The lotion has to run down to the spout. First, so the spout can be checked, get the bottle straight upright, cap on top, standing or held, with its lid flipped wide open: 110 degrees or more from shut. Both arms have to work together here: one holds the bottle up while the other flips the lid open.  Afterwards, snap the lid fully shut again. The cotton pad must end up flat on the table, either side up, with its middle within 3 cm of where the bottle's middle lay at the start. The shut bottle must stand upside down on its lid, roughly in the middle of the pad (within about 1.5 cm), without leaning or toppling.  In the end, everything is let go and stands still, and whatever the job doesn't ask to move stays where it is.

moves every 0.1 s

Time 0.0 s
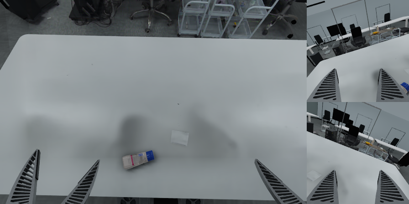C564 R581593264501535594593466512118e558558101 L453592262502535594595528487119e397531122

L503505500497503501460
L507510500494507503460
L512516499491511504466
L514521499489513505492e499503502
L515522499488514505500e498509507
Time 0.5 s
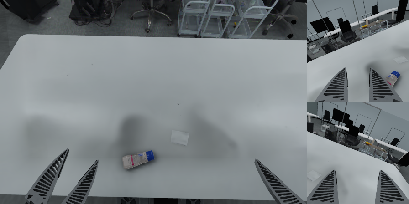C564 R581593264501535594593466512118e558558101 L458599262515548586590530468065e396530125

L512517502489514505500
L513517502489514505500
L512520501488514506500
L513520502489515506500
L513519503489515506500
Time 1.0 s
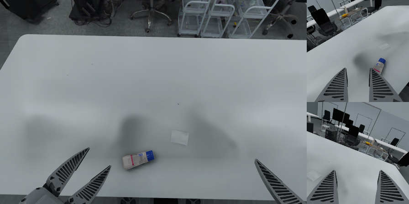C564 R581593264501535594593466512118e558558101 L465609262530567568576527441065e390529141

L512519503489514506500
L512518504489515507500
L512518503489515506500
L511518503489515506500
L512519502489515506500
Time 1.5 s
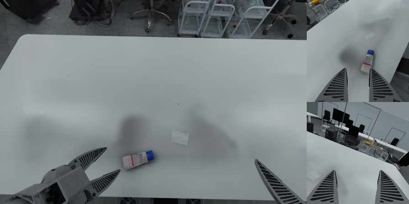C564 R581593264501535594593466512118e558558101 L471619262537582544556518419065e386521166

L513519502489515506500
L513517502490514506500
L510507513492513506500e502531549
L509501519493514506500e503540551
L511496520495512505500e503536546
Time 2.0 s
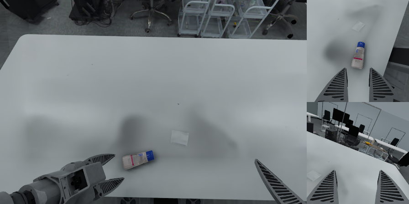C564 R581593264501535594593466512118e558558101 L473630258537589527544508411065e388524181

L516493520496513504500e506533549
L517492520496512504500e508527547
L515490521498510503500e508519541
L511488521500507502500e507510530
L507491516500504501500
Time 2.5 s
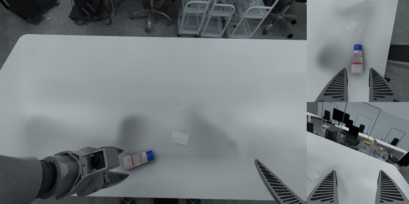C564 R581593264501535594593466512118e558558101 L477631261536592515531503405065e390533196

L503499507499503501500
L503501505499503501500
L503501503498502501500
L502499503
L500498503
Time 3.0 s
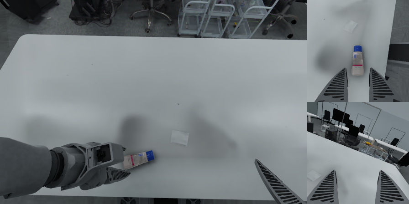C564 R581593264501535594593466512118e558558101 L479631262536593511527501404065e392535201

hold
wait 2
L503510501
L507518502
L506512502
L506511501
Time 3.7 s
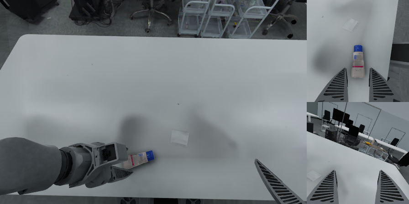C564 R581593264501535594593466512118e558558101 L480636263535593511528501404065e393538202

L506513502
L507514501
L506511501
L505509500
L505507500
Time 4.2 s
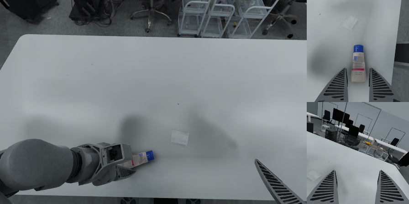C564 R581593264501535594593466512118e558558101 L482641264535593511528501404065e394541204

L504506500
L503506500
L502504500
L503504500
L503505501
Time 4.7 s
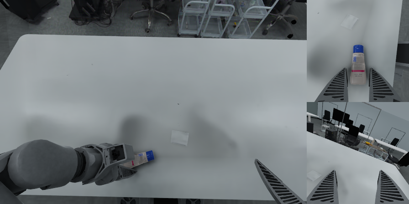C564 R581593264501535594593466512118e558558101 L483643264535593511528501404065e395543205

L503504501e499497501
L502502501e499495501
L501498503
hold
hold
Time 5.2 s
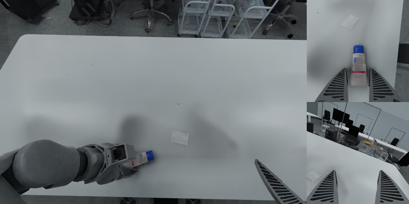C564 R581593264501535594593466512118e558558101 L483644264535593511528501404065e395542205

hold
L501500499501500499460
L500500499501500499460
L500501498500500500460
L501500499500500500460
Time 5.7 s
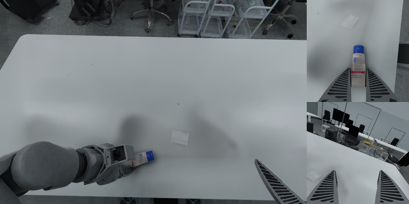C564 R581593264501535594593466512118e558558101 L484644264536593512528501404043e395542205

L500500500500500500460
L500500500500500500460
hold
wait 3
R494497505501498501460 L500486500502499497490
R488494510501496503460 L500472500504498493490
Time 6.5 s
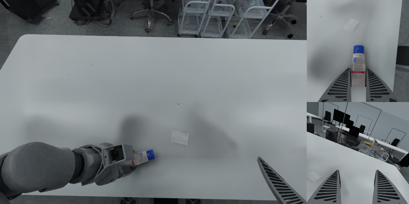C564 R580592265499535594593467514088e559560102 L484639265539591514529503404043e393540202

R481491515502494505460 L503470506506497489490
R477487519503493505471 L506474510507496486490
R485490514502495503480 L503487505505498491490
R485491515502495504500 L503492507505497491490e495496479
R479489518503493505500 L510482518507495486490e496499477
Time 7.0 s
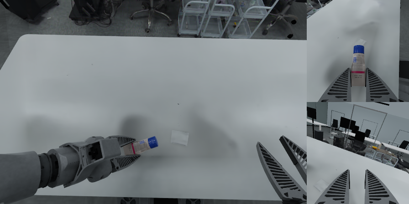C564 R570588272486532594594474522044e562570110 L488625273555578529535510407043e388533189

R476486521503492506500 L513487514506495483490
R475486522503492506500 L512487516507496484490
R475485522503493506500 L512484519508495484490e500524479
R475486522503493505500 L513482521509495483490e502540476
R474486522504492506500 L515486518507495482490
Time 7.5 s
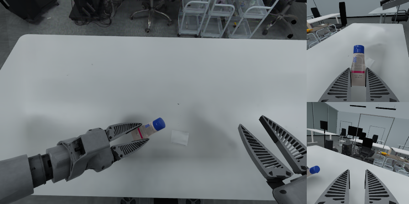C564 R558582282471526592592482534044e565583124 L494616284572554544545512412043e389541179

R474486522504491506500 L515481522508495482490
R476486522503492506500 L514477526510494482490
R475485522503492506500 L514476527510494482490e515543491
R474485521503492506500 L514476527510494482490
R474485521503492506500 L514474527510495482490
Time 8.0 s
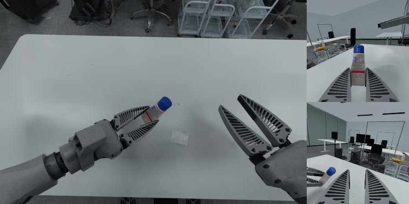C564 R545576292456517588588490546044e566592140 L502606296579523557556510418043e395560175

R474485521503492506500 L513473528511495482490
R474486521503492506500 L513472529511494483490
R474486521503492506500 L513471529511494483490
R474485521504491506500 L513471529511495482490
R484489513503495503500 L508481518507497489490
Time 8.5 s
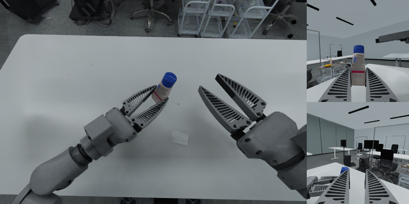C564 R533571302443509582582496557044e566597156 L508595308576491565565506425043e409578179

R486490511502496503500 L507483516506497491490
R484490512502495503500 L507483517506497490490
R483490513502494504500 L509483517506497489490
R489492508502497502500 L505487511504498493490
R491493506501498502500 L505490508504498495490
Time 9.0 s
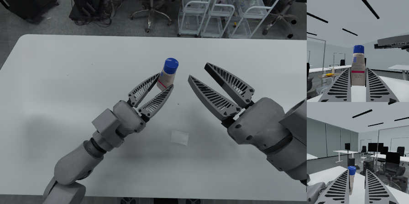C564 R527568306438504578578498562044e566598164 L511589314570475567569503428043e420585185

R492494506501497502500 L505490508504498495490
R492495507501497502500 L506490508504499494490
R493495505501498502500 L504491507503499495490
R493495504 L502492507502499496490
R493495503501498501500 L502493505502499497490
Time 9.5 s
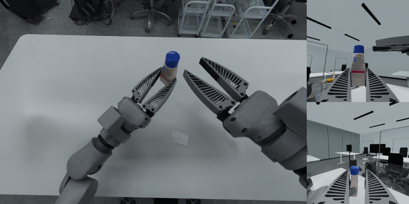C564 R524567309436502576576500564044e565598168 L513586318567467567571501430043e426588189

R494495503501498501500 L502494505502499497490
R495496503501498502500 L503495504502499497490
R494496502 L503494504502499497490
R495496502 L502494503
R497497501 L501496502
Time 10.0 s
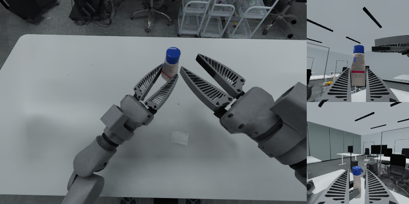C564 R522565310434501575575500566044e565598169 L514585319564463567572500431043e429589191

R499499501 L501498501
hold
L501498500
L500498500
hold
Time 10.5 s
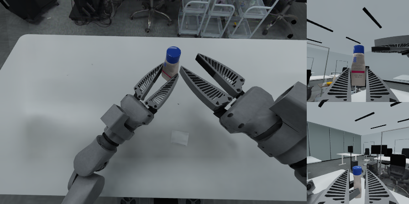C564 R522565310434500575575500566044e564598170 L514584320564463567572500431043e430589191

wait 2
R493499508501499500500
R487499514
R491498512
R493498511
R493499511
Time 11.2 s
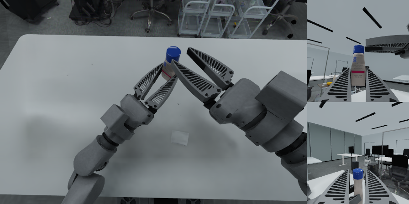C564 R517565315433500574574500567044e563597174 L514584320564463567572500431043e430589191

R493499511
R495499509
R496499507
R497500506
R497501506
